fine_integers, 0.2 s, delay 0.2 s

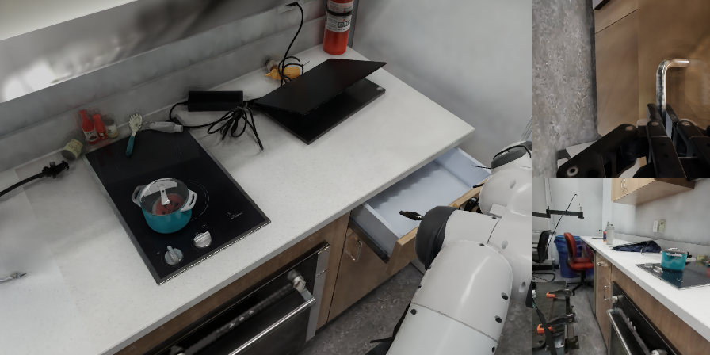R 294 -663 77, 48 24 -84, 87 -2 49, 9. Camera 5 185 1077, 55 -39 -74, -57 -82 0
29369,-66298,7720,19656,20642,7802,922

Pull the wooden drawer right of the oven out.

26475,-66484,7795,19141,21289,9452,19
